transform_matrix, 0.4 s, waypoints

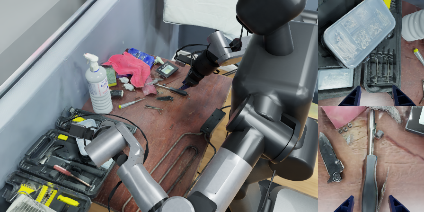R 333 -209 56, 50 1 -86, 1 -100 0, 37. L 465 241 186, 48 -45 -75, 10 -82 56, 34. Camera 22 746 1131, 26 -58 -77, -91 -41 0
right matrix: 0.865 0.012 0.502 0.333 0.008 -1.000 0.010 -0.209 0.502 -0.005 -0.865 0.056; gripper: 0.037
left matrix: 0.870 0.105 0.481 0.465 0.347 -0.824 -0.448 0.241 0.350 0.557 -0.753 0.186; gripper: 0.034

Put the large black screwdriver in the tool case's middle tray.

right matrix: 0.864 0.011 0.503 0.333 0.008 -1.000 0.009 -0.209 0.503 -0.004 -0.864 0.056; gripper: 0.038
left matrix: 0.821 0.128 0.556 0.410 0.522 -0.565 -0.640 0.166 0.232 0.815 -0.530 0.243; gripper: 0.040
